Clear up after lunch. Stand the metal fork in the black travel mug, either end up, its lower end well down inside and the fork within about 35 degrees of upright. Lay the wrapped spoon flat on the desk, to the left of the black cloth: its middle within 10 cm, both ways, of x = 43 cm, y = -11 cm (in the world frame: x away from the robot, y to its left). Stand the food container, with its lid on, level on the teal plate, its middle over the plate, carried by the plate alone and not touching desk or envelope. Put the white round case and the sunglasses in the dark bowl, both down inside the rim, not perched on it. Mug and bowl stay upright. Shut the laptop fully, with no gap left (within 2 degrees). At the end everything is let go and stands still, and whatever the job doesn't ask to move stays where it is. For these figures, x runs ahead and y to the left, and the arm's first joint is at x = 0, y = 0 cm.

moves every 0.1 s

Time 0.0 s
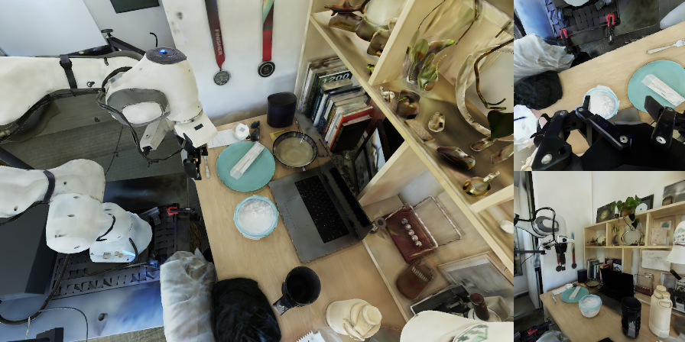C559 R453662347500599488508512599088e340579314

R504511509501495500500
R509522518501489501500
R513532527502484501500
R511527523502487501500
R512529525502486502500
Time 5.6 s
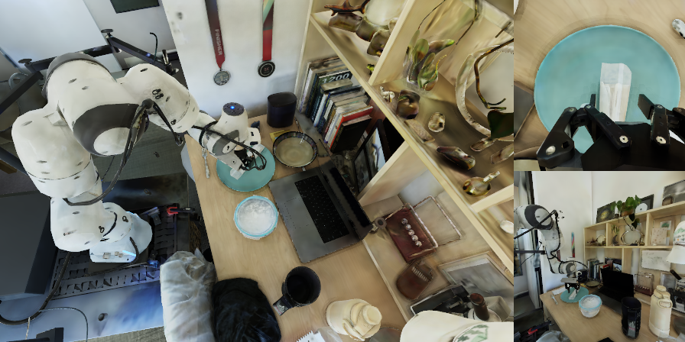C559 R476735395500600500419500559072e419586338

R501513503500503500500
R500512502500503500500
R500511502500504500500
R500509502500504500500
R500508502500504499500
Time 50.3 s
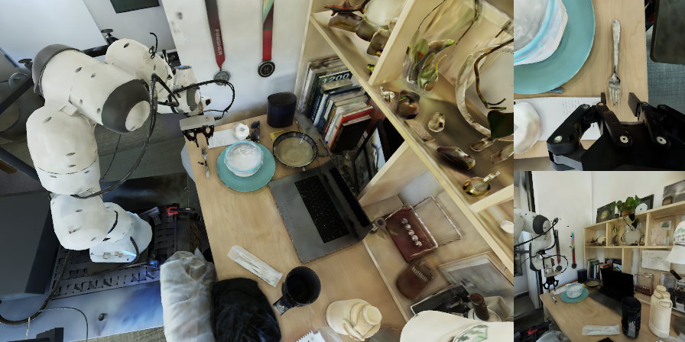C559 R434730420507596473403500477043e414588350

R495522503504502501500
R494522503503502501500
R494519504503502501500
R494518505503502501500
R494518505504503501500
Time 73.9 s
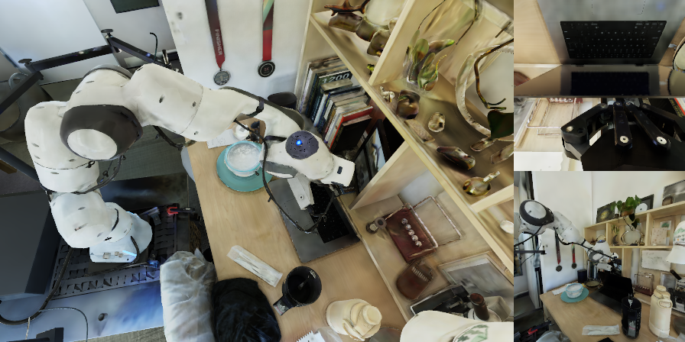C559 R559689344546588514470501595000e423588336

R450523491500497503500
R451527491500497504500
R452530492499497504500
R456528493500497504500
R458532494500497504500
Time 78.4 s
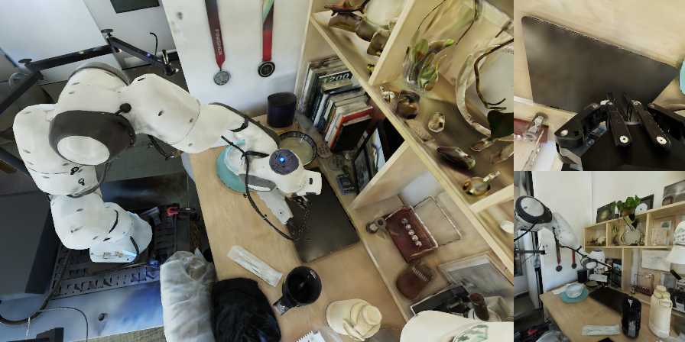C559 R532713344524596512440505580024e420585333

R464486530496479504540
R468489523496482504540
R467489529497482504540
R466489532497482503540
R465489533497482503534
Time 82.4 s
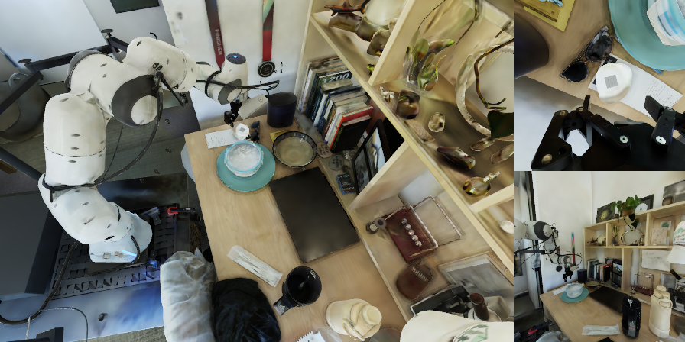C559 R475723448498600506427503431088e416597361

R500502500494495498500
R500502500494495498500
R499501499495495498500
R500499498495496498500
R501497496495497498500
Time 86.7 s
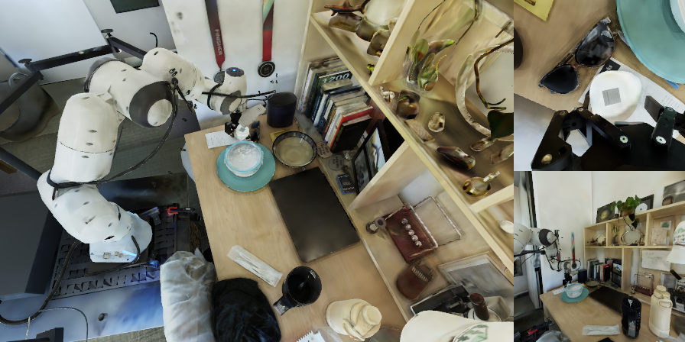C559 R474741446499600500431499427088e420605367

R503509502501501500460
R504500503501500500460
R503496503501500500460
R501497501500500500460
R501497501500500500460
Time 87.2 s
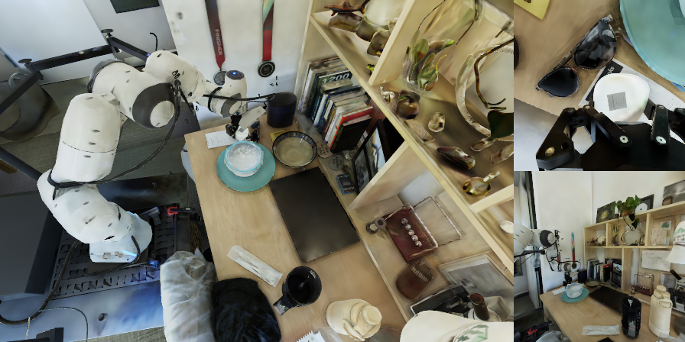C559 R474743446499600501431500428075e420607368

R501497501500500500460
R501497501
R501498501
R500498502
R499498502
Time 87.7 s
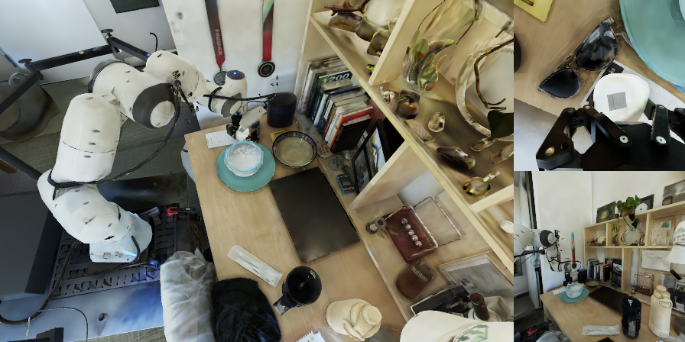C559 R475742446500600501431500428075e421607368

R498498502
R498499501
hold
hold
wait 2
R500475499500502501490
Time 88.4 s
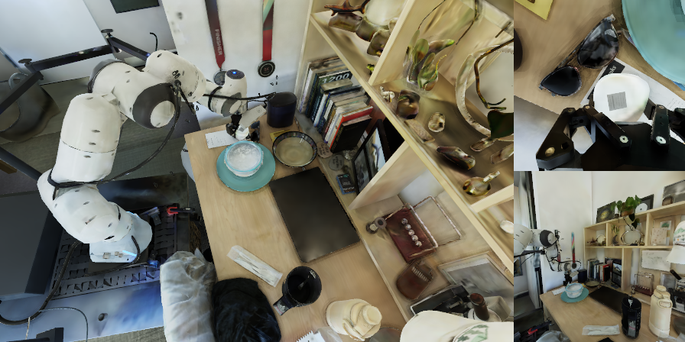C559 R475742447500600501431501428075e420606367

R500451499500504501490
R500428497500509500490
R498413495500513500490
R505414483500518500490
R513422471500520501490
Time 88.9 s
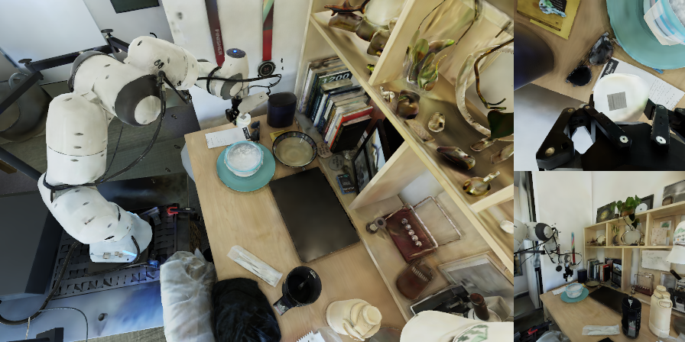C559 R478722448501600501423501436075e417598363

R520447461500519502490
R524469456500517502490
R523485457501516503490
R513495468501512503490
R513497471501511503490
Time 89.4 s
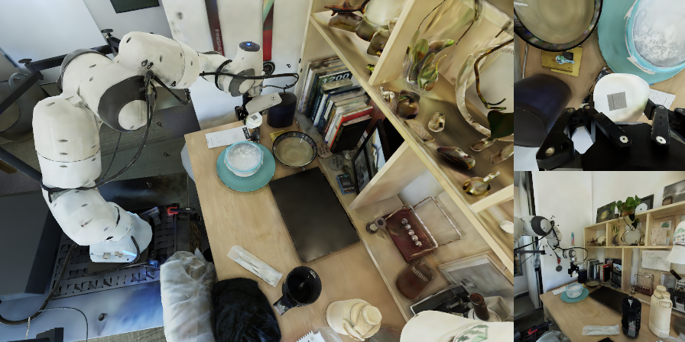C559 R492708434502600500411501455075e417592355

R515496472501511502490
R520496470502511502490
R516496475502509502490
R520495478502510503490
R525495481503510502490
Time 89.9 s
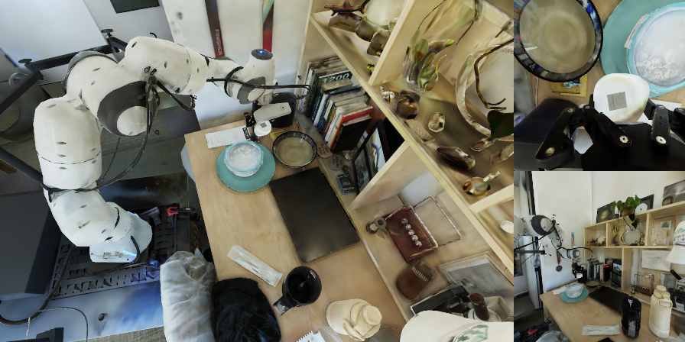C559 R501708424502600499406501466075e419592352

R531495482503511502490
R526497487502509502490
R530500491502509503490
R534502496502510503490
R541502498502511502490
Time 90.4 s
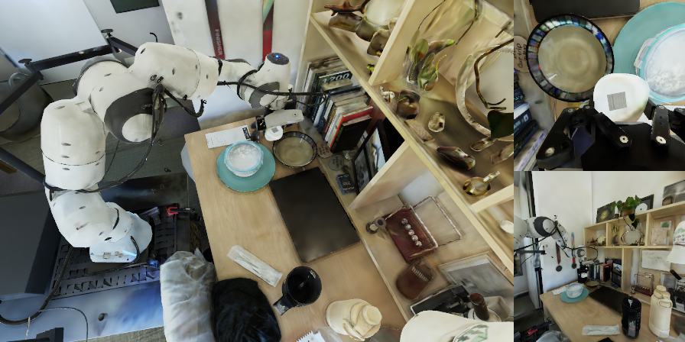C559 R514706417502600499403501477075e424595351

R535503500502509502490
R536507501503510502490
R537511501503511502490
R540513500503512502490
R534512501502509502490
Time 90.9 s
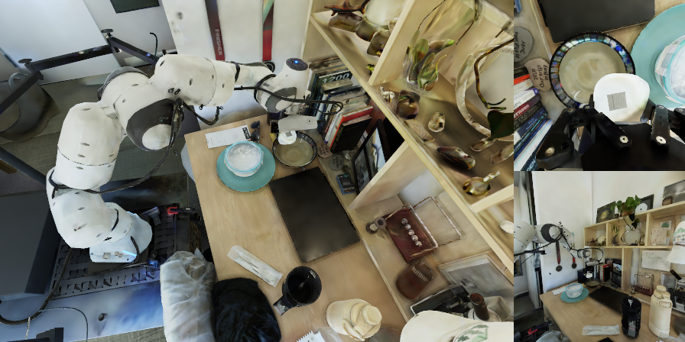C559 R528709413501600499401501490075e431603352

R527517503502508502490
R519519505502507502490
R514520506503506501490
R511518505503505501490
R509514505503505501490
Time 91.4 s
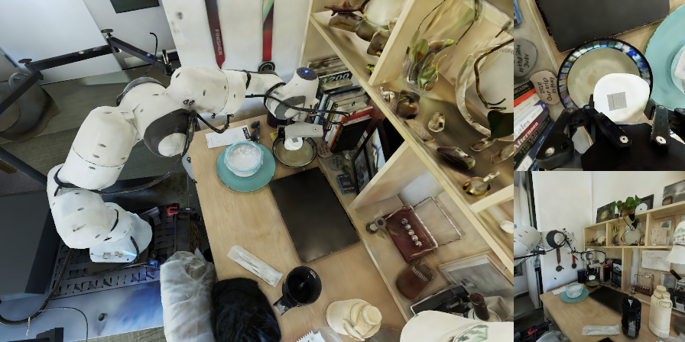C559 R534716411500600498400500498075e437611353

R509510506503504500490
R508508506503503500490
R508508506503503500490
R507508506503503500490
R507508506503503500490
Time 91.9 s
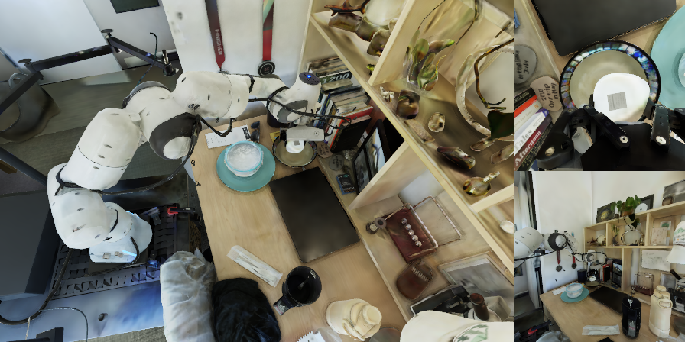C559 R536720410500600498400500501075e438614354

R506506507503502500490
R505504507503502500490
R504502508503501500490
R503500508503501500490
R502499508503501500490
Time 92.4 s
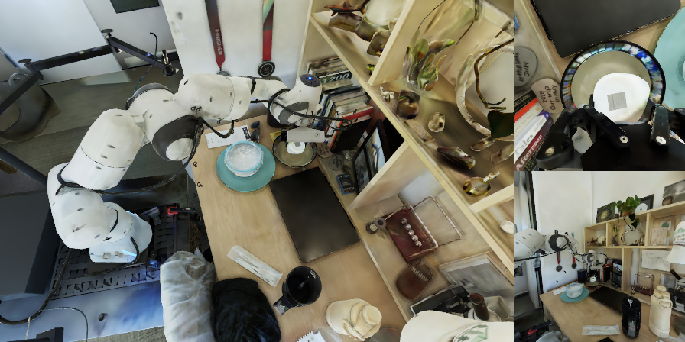C559 R537721410500600498400500502075e439615354

R502499507503501500490
R501500506
R501500504
R500501503
R500501502
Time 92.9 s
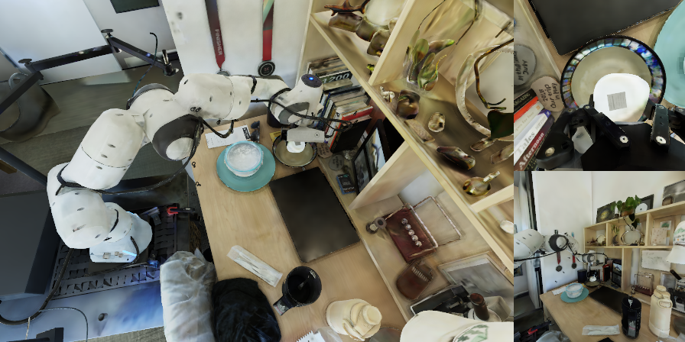C559 R537721412499600501400499505075e439616354

hold
hold
hold
hold
hold
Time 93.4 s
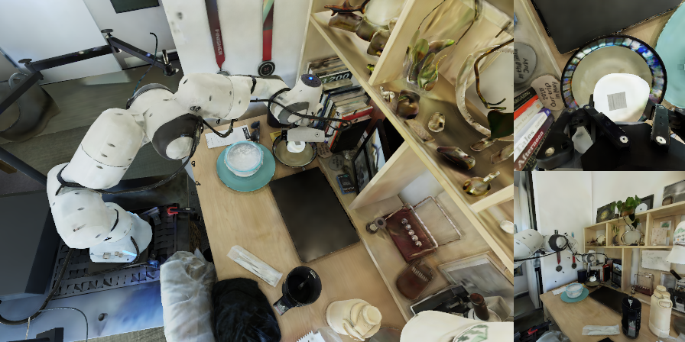C559 R538721412500600501400500503075e439616355

hold
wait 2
R499515499
R498526498
R498534497
R497528497
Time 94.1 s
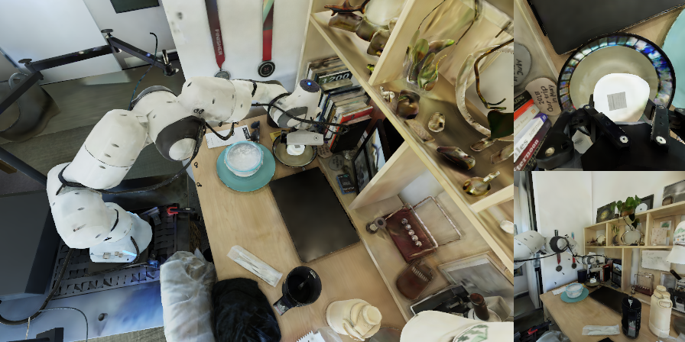C559 R538727412500600500400500503075e440619355

R497524497
R498518498
R498515498
R498513499
R498512499
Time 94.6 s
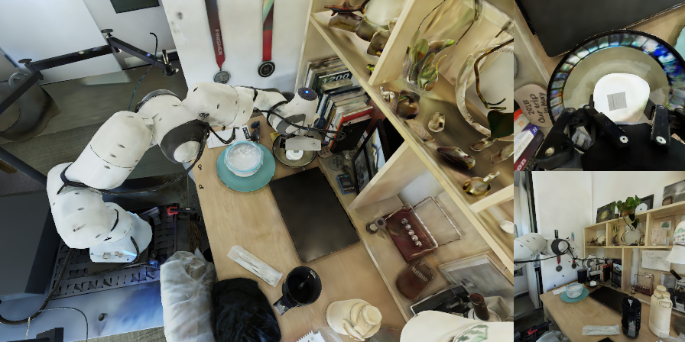C559 R538735411500600500400500503075e441622356

R499508499
R499507499
R499507500
R499508500
R499509500
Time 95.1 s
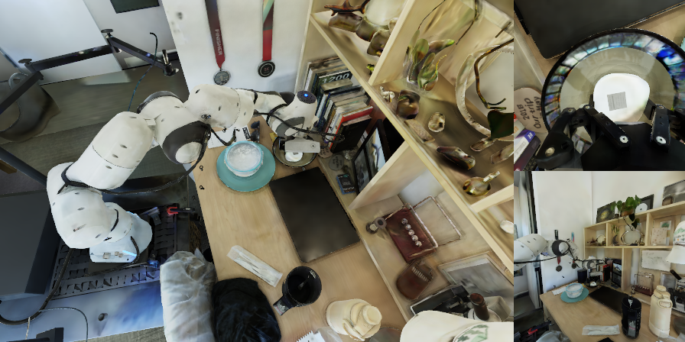C559 R537738411501600500400501503075e442624357

R499506500
R500503500
R500501501501500500514
R500499501501500500514
R500499500501500501514
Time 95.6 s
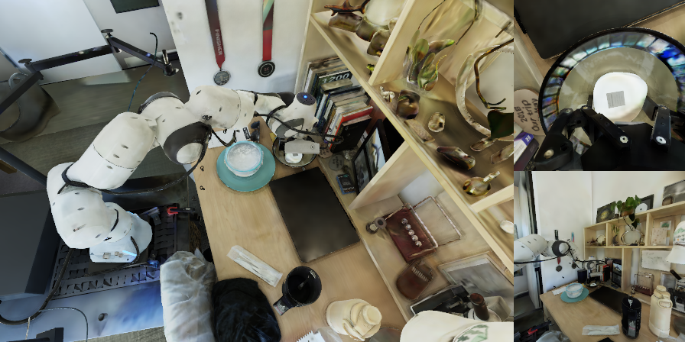C559 R538739411501600500400501503083e442624357

R499500500501500501509
hold
hold
hold
hold
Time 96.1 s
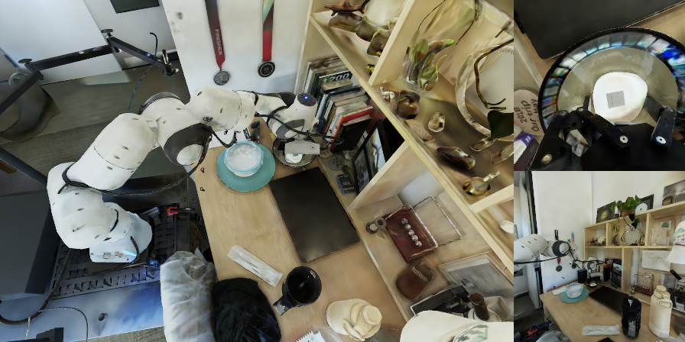C559 R537739411500600501400500504088e442624356

hold
hold
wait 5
R500475499
R500451499
R486440508499499500474
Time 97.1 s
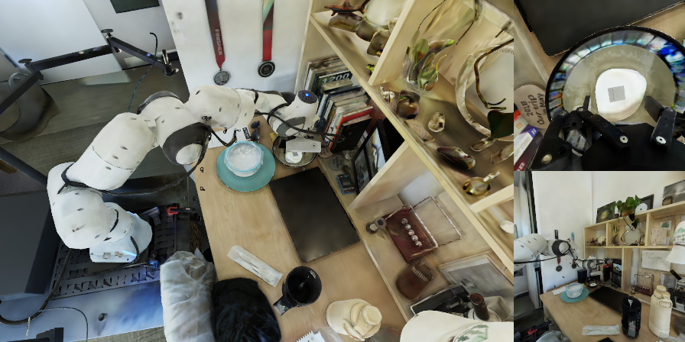C559 R539734412501600502400501503088e442622356

R471436516499500501474
R458454522498500502476
R449474523497501502485
R446489522497502501494
R456497513497503501500
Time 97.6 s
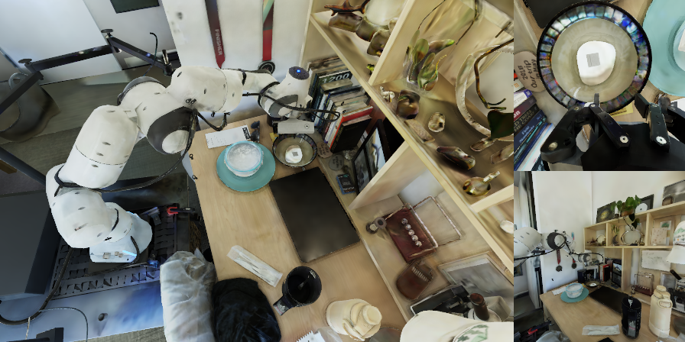C559 R529720422500600503400500500062e436612356

R460499513497504500500
R462498515498504499500
R460497519498504498500
R466496515499503498500
R464496516499503498500
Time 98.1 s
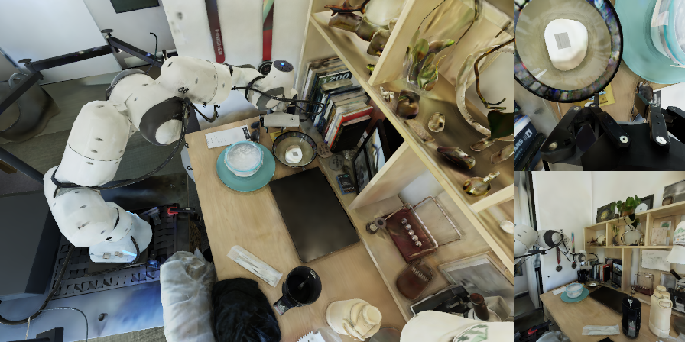C559 R514721432498600502400498500062e430608360

R463497517499504498500
R462498518499504498500
R467498515499504498500
R470500513499504498500
R475501509499504498500
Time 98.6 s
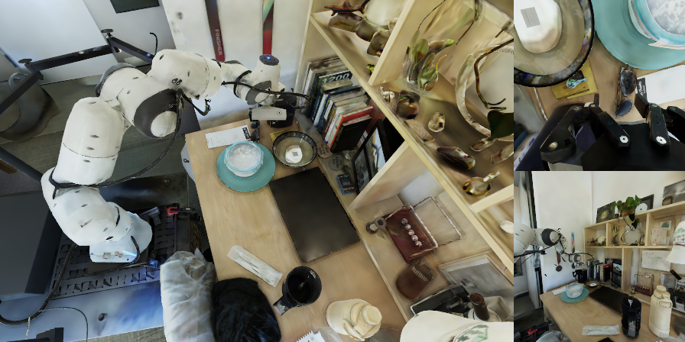C559 R503721440498600502400498500062e426606362

R478502507499504497500
R481502505499503497500
R483502504499503497500
R485500502499503498500
R487500501499504498500
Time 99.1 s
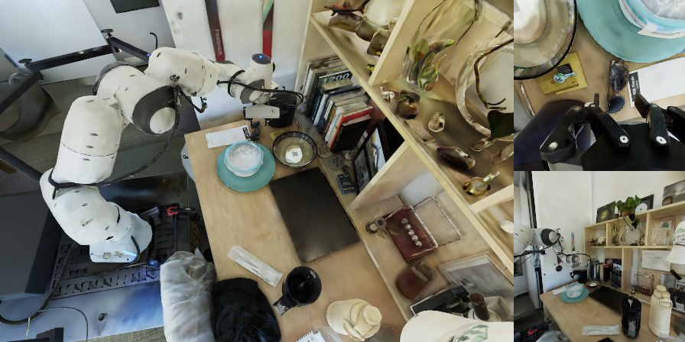C559 R497723444498600501400498500062e424606364

R489499501499504498500
R489499501499504498500
R489500502500504498500
R491500500500503498500
R493499498500503497500
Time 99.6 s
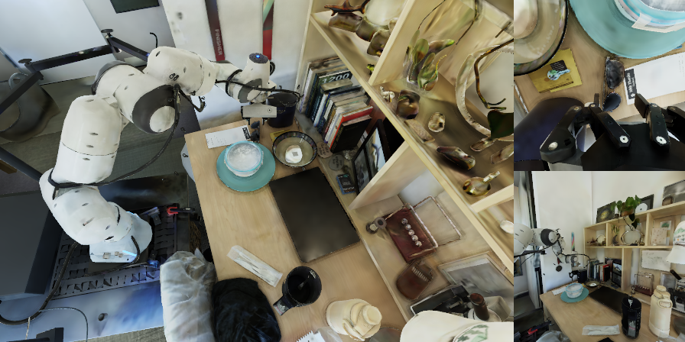C559 R495724445498600502400498500062e424606364

R495498497499503497500
R495498496499504498500
R495497496499504498500
R496497496499504498500
R496497496499503498500
